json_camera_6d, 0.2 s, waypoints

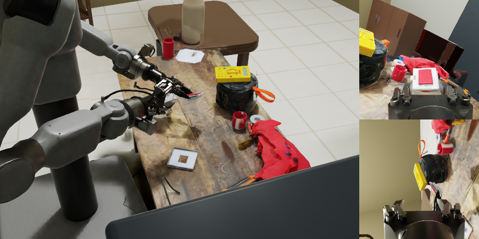R -7 -91 1247, 60 -32 73, -23 81 54, 73. L 38 -84 1372, 83 50 -25, -38 19 -91, 54. Camera 908, 0 -78 -62
{"right": {"position": [-0.007, -0.091, 1.247], "rotation": [0.769, 0.493, -0.408, -0.229, 0.808, 0.543], "gripper": 0.073}, "left": {"position": [0.038, -0.084, 1.372], "rotation": [0.405, -0.847, -0.345, -0.382, 0.186, -0.905], "gripper": 0.054}}

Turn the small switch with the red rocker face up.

{"right": {"position": [-0.008, -0.092, 1.247], "rotation": [0.766, 0.500, -0.405, -0.237, 0.804, 0.545], "gripper": 0.074}, "left": {"position": [0.038, -0.068, 1.385], "rotation": [0.455, -0.767, -0.453, -0.418, 0.266, -0.869], "gripper": 0.014}}
